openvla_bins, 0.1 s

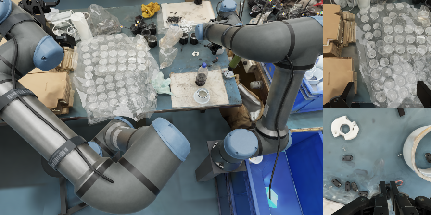R 328 -346 1185, 2 46 89, 89 -42 20, 8. L -383 -228 721, -3 -3 100, 100 -9 3, 88. Camera 961, -1 -46 -89

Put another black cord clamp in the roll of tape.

128 128 128 128 128 128 24 128 128 128 128 128 128 255
